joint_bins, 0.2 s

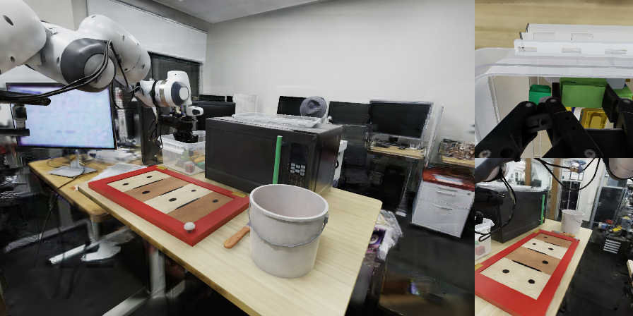R joints 2 56 21 -57 -22 118 26, 790 175 81, 13 -3 -99, 5 100 -2, 45. Camera 74 -554 354, 81 52 -27, 55 -83 5

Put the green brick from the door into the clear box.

128 128 128 126 128 131 128 16
